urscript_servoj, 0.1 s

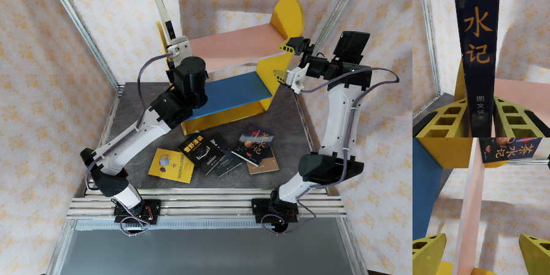R joints -15 96 121 -56 -70 -119, 390 -241 467, 52 84 -18, 11 14 98, 82. L joints -48 97 110 -13 -71 -7, 376 84 492, 94 33 0, 33 -94 13, 22. Camera -112 1 854, 48 0 -87, -1 -100 0
servoj([-0.2577, 1.6734, 2.1051, -0.9710, -1.2144, -2.0781]) # right
rq_move(30) # right
servoj([-0.8353, 1.6865, 1.9146, -0.2254, -1.2325, -0.1275]) # left
rq_move(195) # left

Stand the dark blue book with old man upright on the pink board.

servoj([-0.8319, 1.6557, 1.8861, -0.2437, -1.2201, -0.1587]) # left
rq_move(135) # left
